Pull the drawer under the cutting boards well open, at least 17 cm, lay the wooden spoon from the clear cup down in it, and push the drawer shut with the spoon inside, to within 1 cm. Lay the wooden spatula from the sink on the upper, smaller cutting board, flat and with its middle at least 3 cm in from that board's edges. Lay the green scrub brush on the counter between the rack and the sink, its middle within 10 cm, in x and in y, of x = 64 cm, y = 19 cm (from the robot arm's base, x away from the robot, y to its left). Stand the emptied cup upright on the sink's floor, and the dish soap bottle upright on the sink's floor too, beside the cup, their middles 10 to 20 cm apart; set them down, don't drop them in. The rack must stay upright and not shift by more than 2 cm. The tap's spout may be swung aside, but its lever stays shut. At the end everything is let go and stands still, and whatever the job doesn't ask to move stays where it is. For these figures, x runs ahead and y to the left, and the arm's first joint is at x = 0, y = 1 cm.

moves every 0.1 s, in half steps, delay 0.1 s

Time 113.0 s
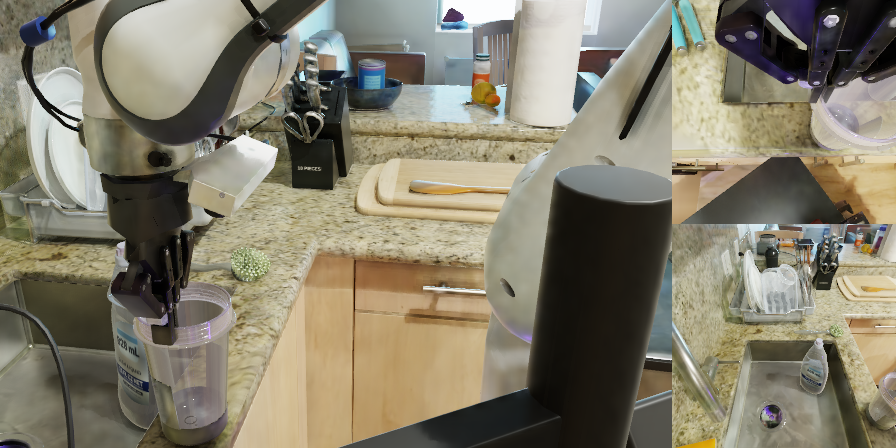C524 R459590387500600500482500402006e566478359

hold
hold
hold
R500480498
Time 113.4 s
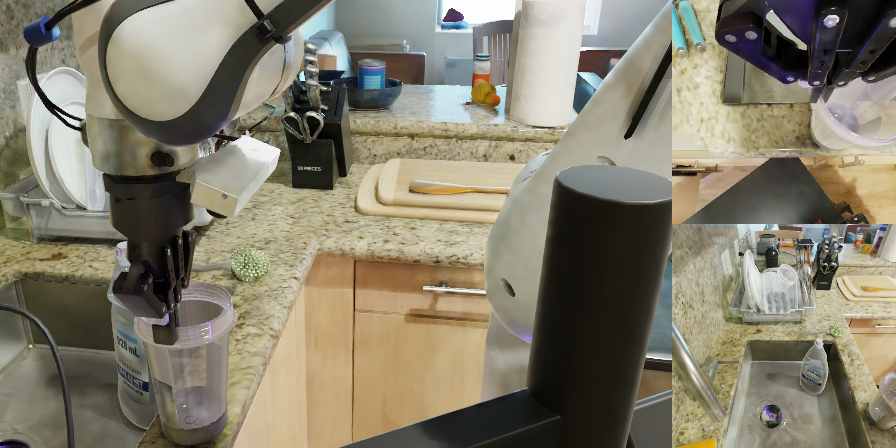C524 R459590387500600500482500402006e567478359

R500458498
R500458498
R500460498
R500466498
R498472498
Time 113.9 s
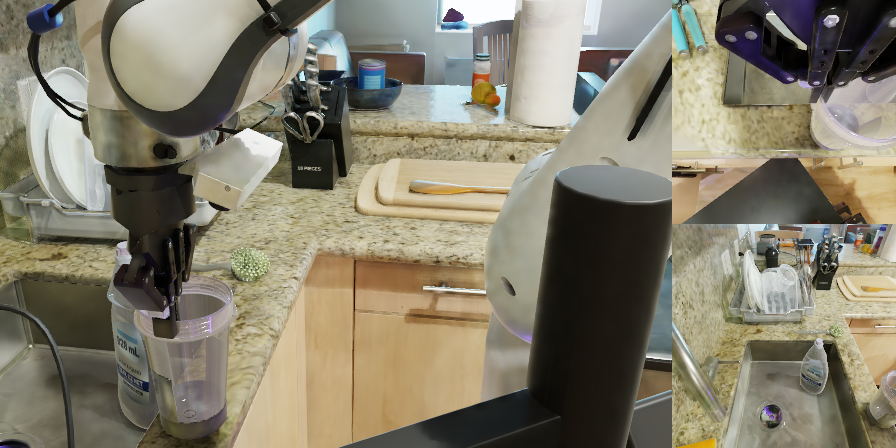C524 R459588387499600501482500402006e569479358

R498478500
R496486500
R498496500
hold
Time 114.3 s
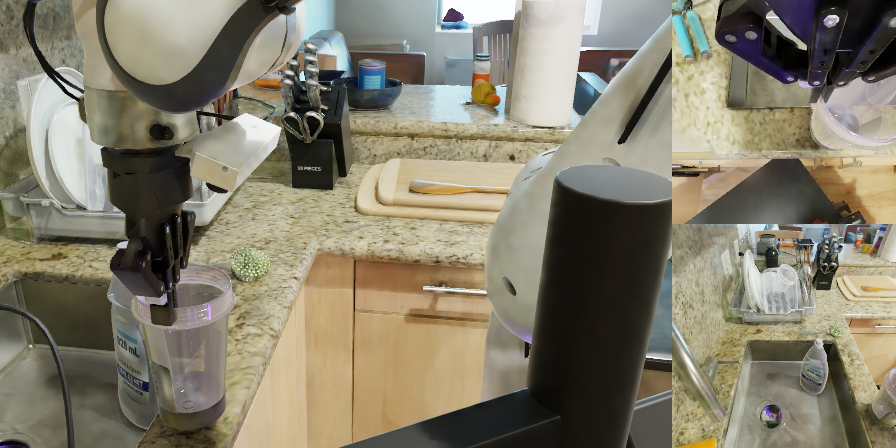C524 R459585386499600500482500402006e570479358

R500504502
R500504502
R500504502
R500504502
R498504502
R498504502
hold
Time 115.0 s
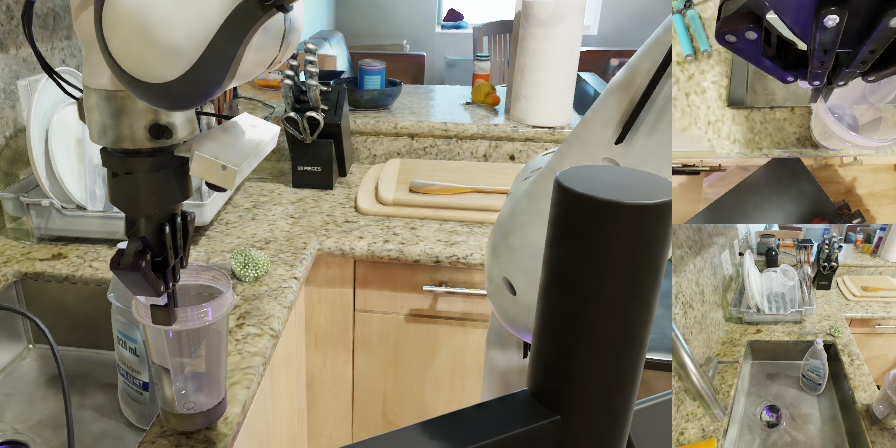C524 R459585386500600499482499402006e570479358

hold
R498498502
R498498502
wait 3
R471496512
R442492522
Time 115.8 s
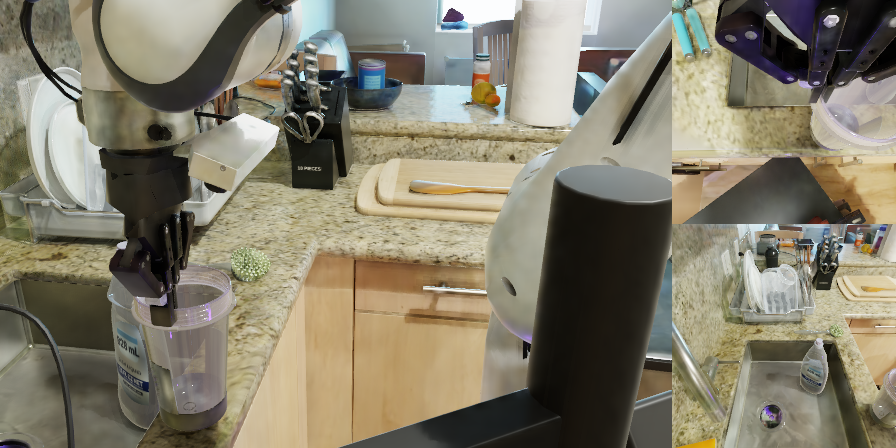C524 R459585386500600499482499402006e569479358

R440494522
R426502529
R417512537
R407516542
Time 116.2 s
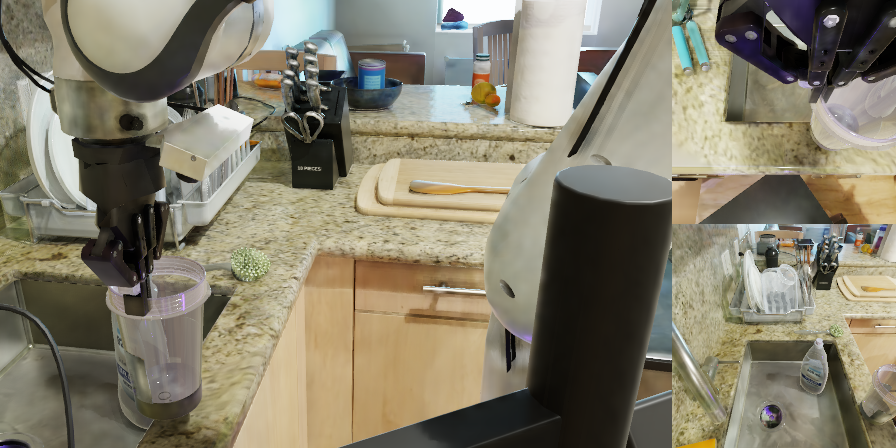C524 R451583389499600500484500401006e562477361

R428516531
R430532530
R432546530
R434550530
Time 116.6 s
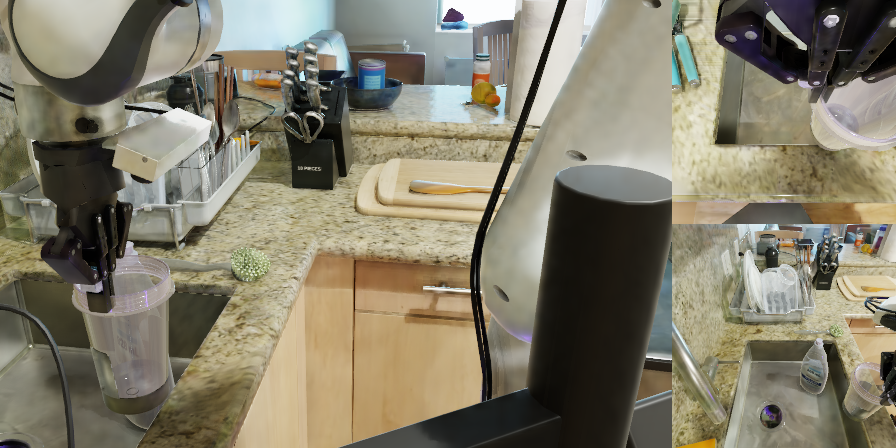C524 R442585393499600500484500401006e551475366

R438566530
R444576528
R446586527
R461566518
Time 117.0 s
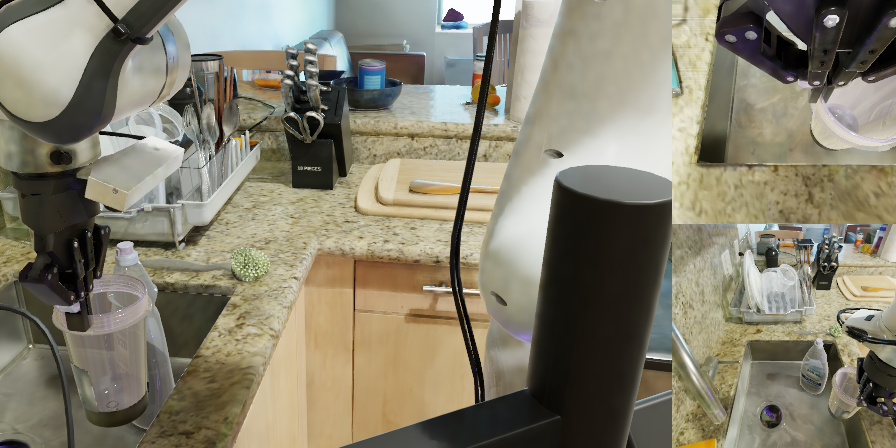C524 R433595398499600500484500401006e538475372

R461566518
R461568519
R456576523
R465560518
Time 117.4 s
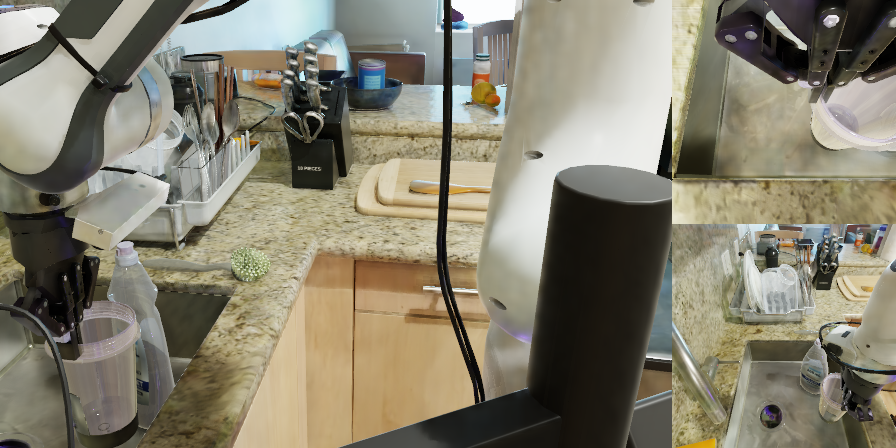C524 R428605401500600500484500401006e527477378

R469566514
R471566512
R475564512
R477560511
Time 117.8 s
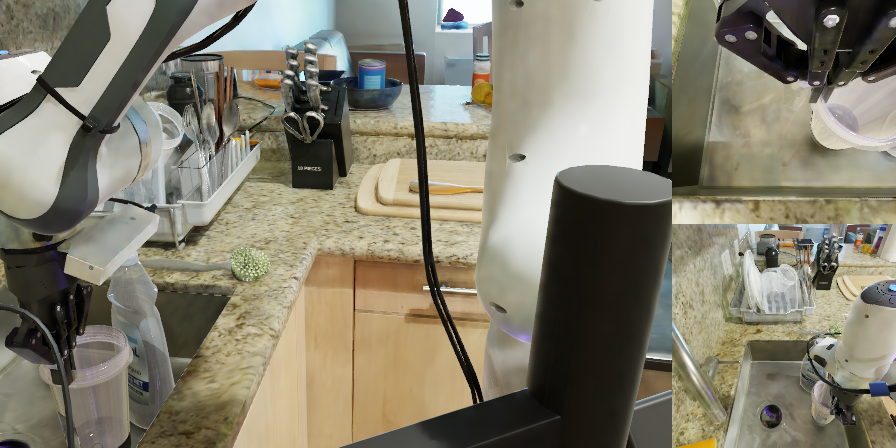C524 R424615403500600500484500401006e518481383

R483544509
R488536505
R492528503
R494524502
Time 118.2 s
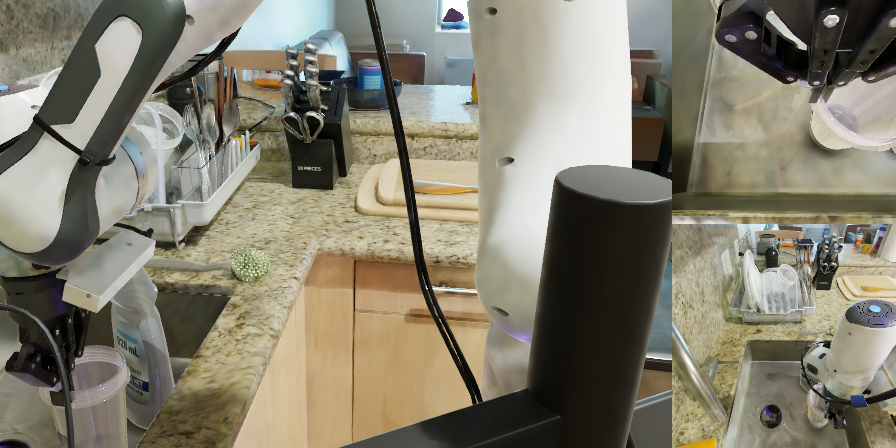C524 R422622404501600500484500401006e513483386

R496522502
R496518500
R496516500
R496516500
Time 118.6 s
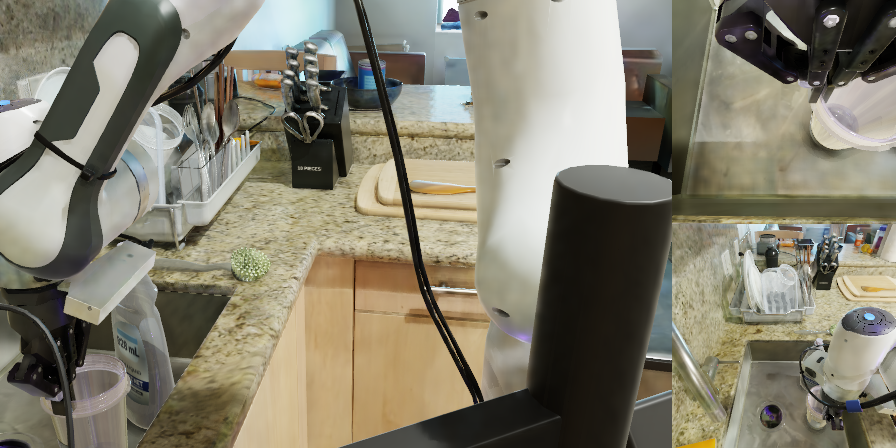C524 R422626404501600499484500401006e510485387

R496518500
R498514498
R498510498
R498504498
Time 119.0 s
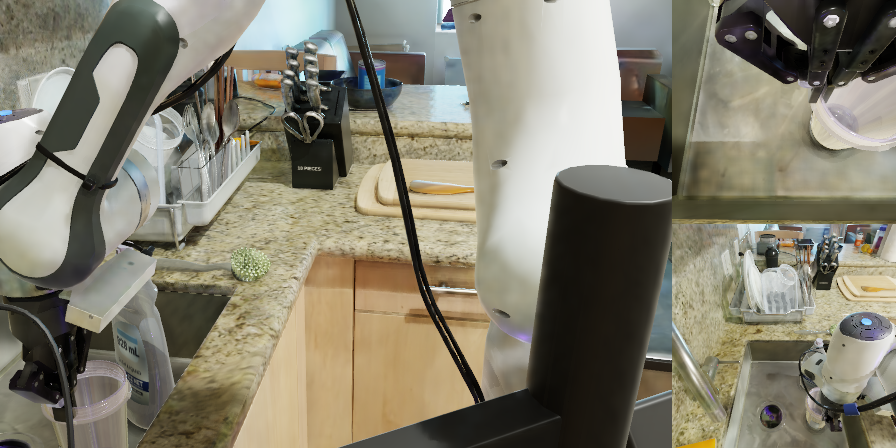C524 R422628405501600499484500401006e509486388

R498500498502504500528
R498498498502504500528
R498498496502504500527
R500500496500502500518
